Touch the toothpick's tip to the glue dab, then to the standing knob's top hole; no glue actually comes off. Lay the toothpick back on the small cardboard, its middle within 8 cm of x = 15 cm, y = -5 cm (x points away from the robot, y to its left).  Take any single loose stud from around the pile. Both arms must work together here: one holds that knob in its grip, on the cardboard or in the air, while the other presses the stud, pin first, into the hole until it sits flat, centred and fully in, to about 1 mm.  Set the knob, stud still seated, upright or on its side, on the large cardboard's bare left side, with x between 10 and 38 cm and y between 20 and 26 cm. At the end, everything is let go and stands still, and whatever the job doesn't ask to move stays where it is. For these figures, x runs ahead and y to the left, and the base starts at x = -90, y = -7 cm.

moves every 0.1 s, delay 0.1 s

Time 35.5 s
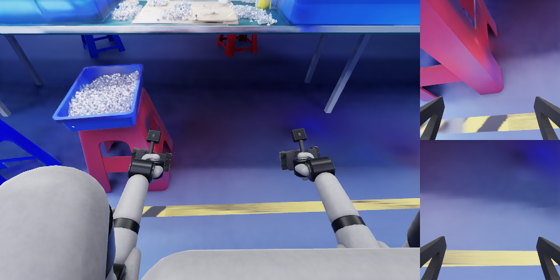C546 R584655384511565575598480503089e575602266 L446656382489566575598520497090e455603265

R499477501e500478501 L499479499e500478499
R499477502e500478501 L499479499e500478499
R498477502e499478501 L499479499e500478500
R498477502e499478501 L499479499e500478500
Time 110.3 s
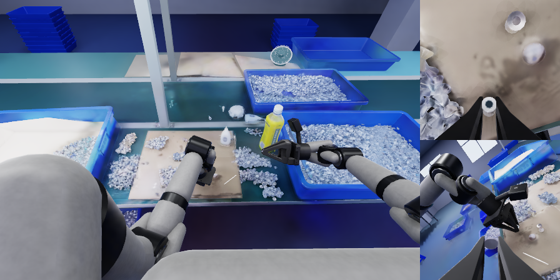C545 R546627362400500498499557582013e597579285 L495669359506598521594501467012e474602276

L500500500500500500500
hold
L497501500
L497501500500500501514
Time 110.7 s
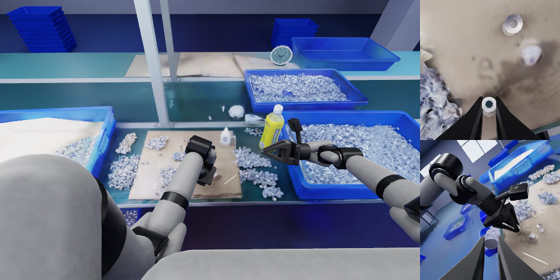C545 R546627362400500498499557582013e597579285 L496668359506598521594501467012e474602277

L498501500500500500508
hold
hold
hold
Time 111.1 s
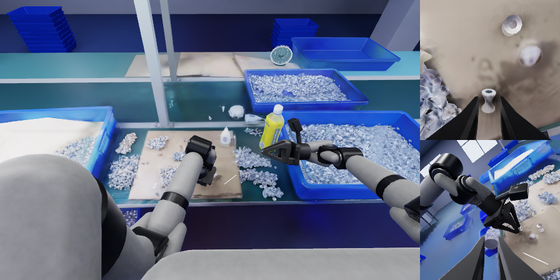C545 R546627362400500498499557582013e597579285 L496668359506598521594501467021e474602276

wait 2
L499500500502500500500
L499499500505500499500
L499499499511500496500
L499498500515500495500
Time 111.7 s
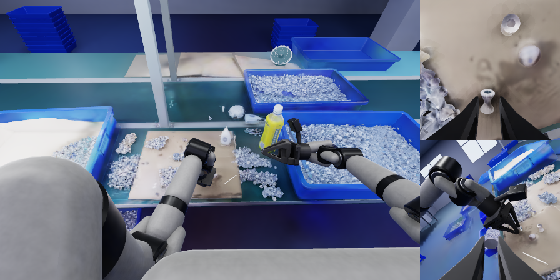C545 R546627362400500498499557582013e597579285 L497668360510595529594500466021e473605271

L498500496516499495500
L497500496517499494500
L496499498518499494500
L495500497517499494500
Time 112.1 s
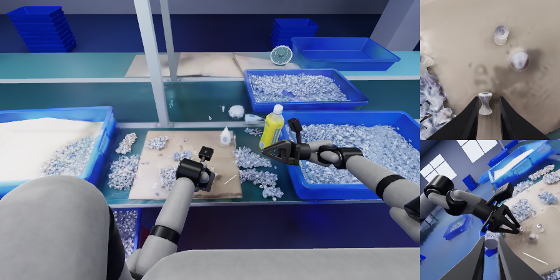C545 R546627362400500498499557582013e597579285 L497668360518584551594500466021e471610257

L496500497517498494500
L496499498516498495500
L497499498512499496500
L497498499508499497500
